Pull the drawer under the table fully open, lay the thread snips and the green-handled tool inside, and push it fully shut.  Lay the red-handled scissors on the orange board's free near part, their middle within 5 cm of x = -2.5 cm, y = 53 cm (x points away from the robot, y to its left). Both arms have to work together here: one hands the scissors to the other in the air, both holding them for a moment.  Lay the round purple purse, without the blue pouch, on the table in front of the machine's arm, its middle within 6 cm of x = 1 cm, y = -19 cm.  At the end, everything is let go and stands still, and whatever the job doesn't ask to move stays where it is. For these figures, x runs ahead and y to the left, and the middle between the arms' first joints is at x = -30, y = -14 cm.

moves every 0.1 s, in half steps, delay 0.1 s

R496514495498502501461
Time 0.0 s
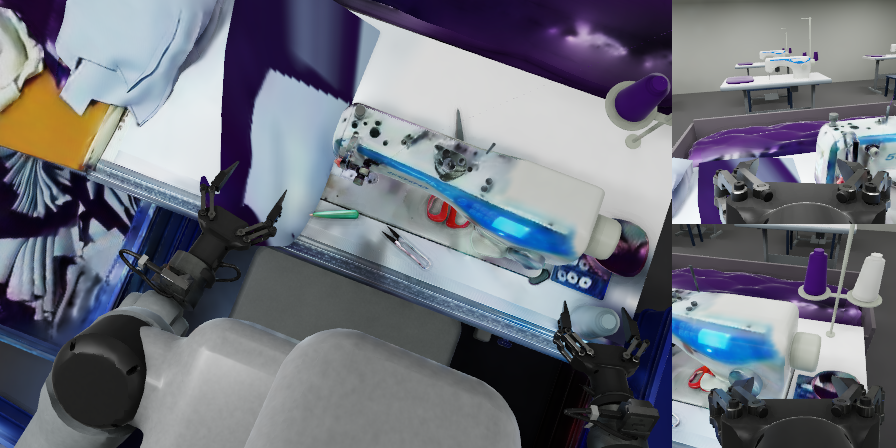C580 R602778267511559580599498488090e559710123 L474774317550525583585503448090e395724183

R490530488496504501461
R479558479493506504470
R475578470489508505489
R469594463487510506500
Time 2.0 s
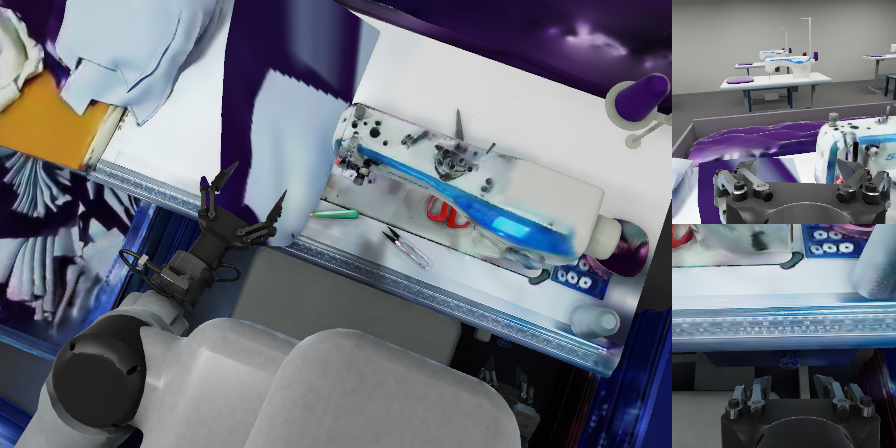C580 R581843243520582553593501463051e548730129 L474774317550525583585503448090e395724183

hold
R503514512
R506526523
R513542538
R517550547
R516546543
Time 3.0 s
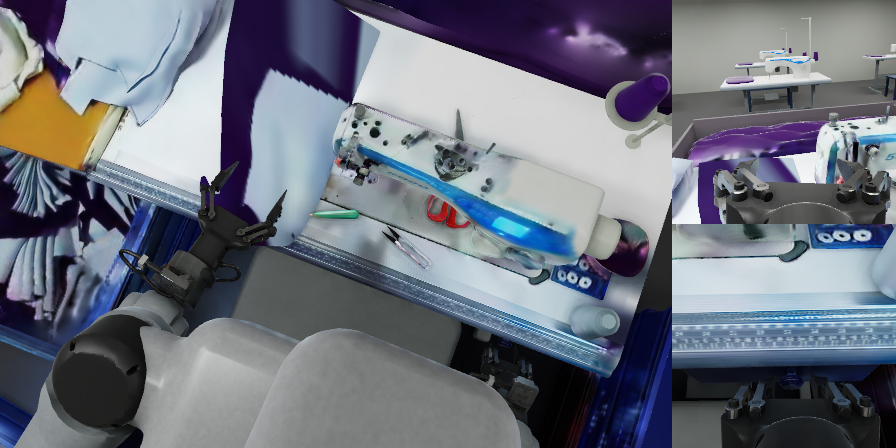C580 R585854252521582553593500463028e550742137 L474774317550525583585503448090e395724183

R500500500500500500474
R500500500500500500473
R500502500500500500473
R500500500
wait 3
R494500487
R491500474
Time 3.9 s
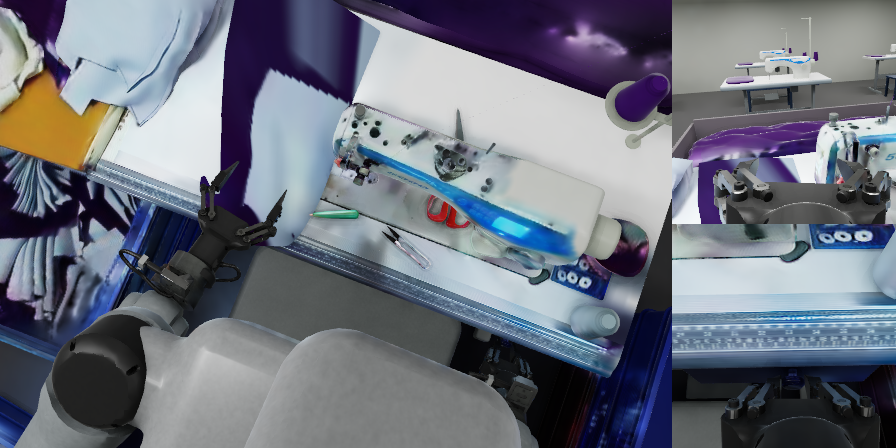C580 R585854252521582553593500463028e550740136 L474774317550525583585503448090e395724183

R480502452
R474502437
R472502429
R471500427
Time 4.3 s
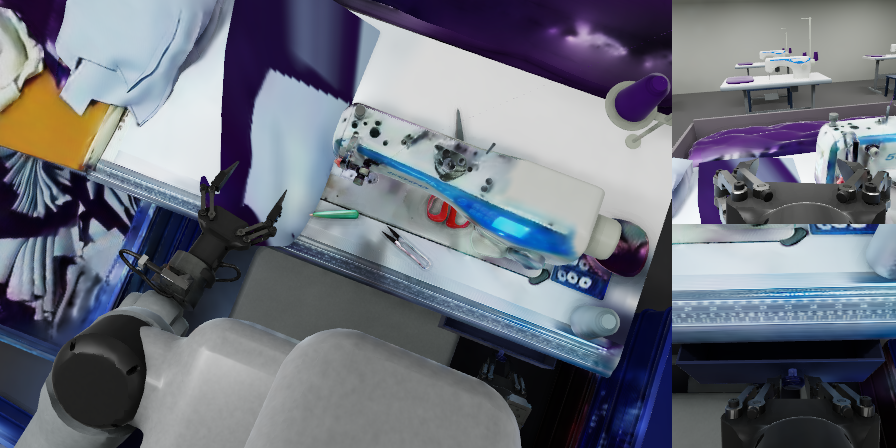C580 R581854242521581554593500463028e548735132 L474774317550525583585503448090e395724183

R477500442
R484502457
R490500472
R491500474
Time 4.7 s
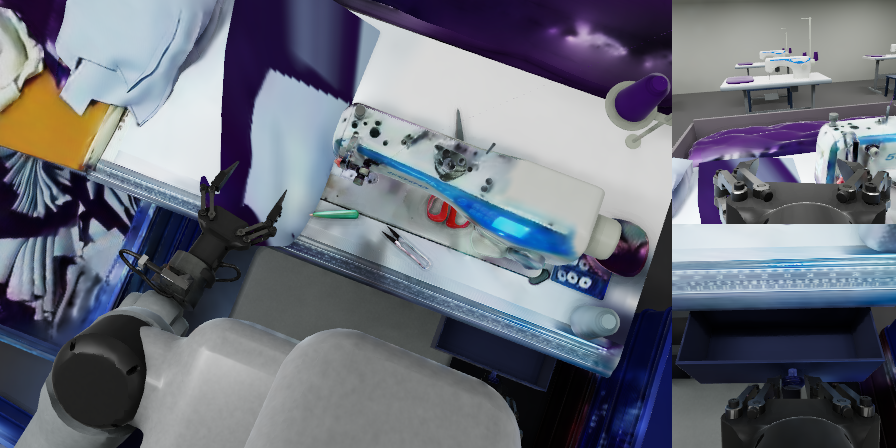C580 R577854233521582554593500463028e546728129 L474774317550525583585503448090e395724183

R493500483
R498500492
R498500494
R498500494
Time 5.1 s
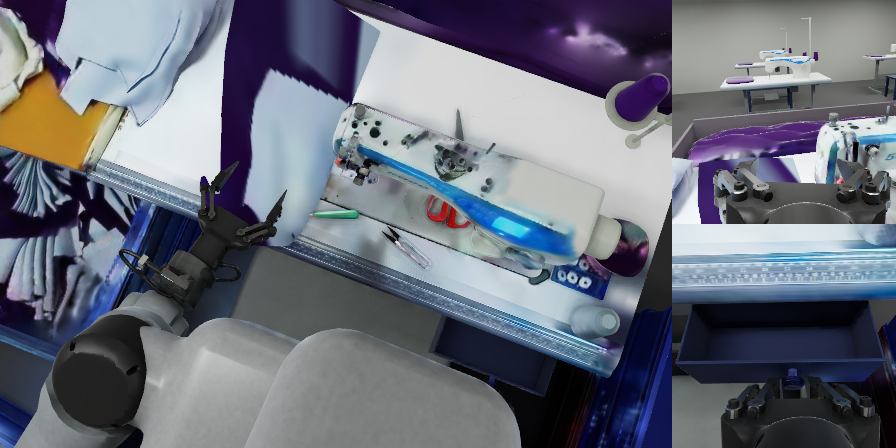C580 R577854233521582554593500463028e546727128 L474774317550525583585503448090e395724183

R498500494
R498500494
R498500494
R498500494
R498500494498500501514
R498500494498500501513
R498500494498500501512
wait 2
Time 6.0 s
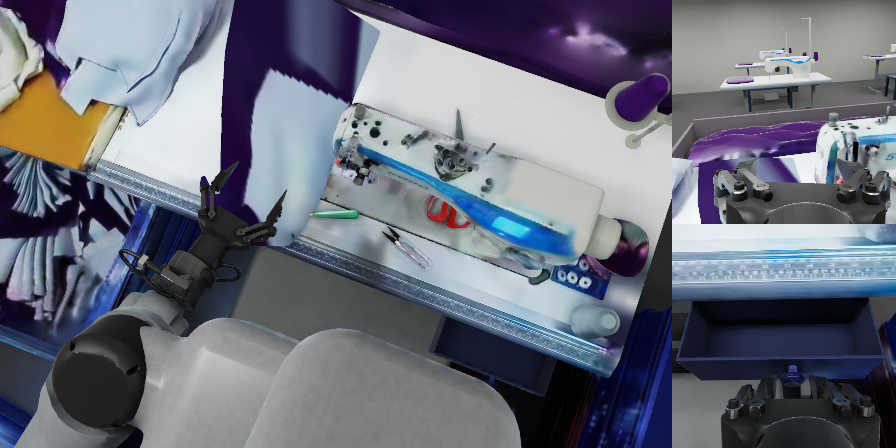C580 R577855232521582553593500463040e545726128 L474774317550525583585503448090e395724183

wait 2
R500482500
R499464498
R504430505497494503500
R510408512493488506500
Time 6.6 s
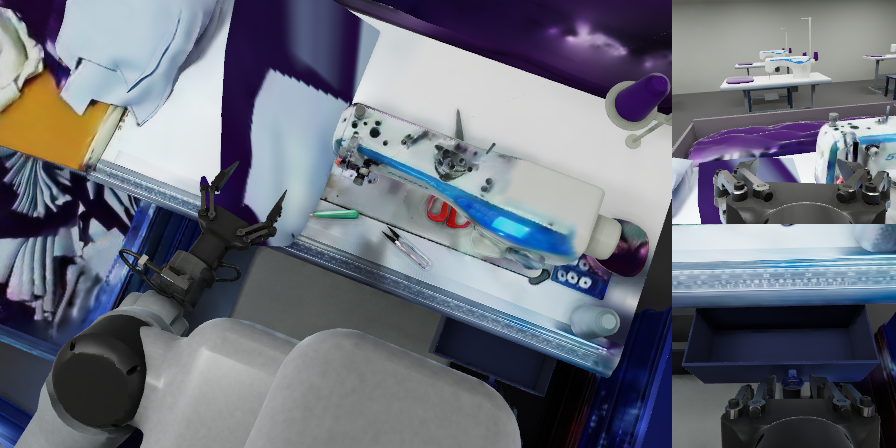C580 R576848231519584551593501464040e549722126 L474774317550525583585503448090e395724183

R524390535488474510500
R531390543479464514500
R540384561481458514500
R540384568482458511500e738418570
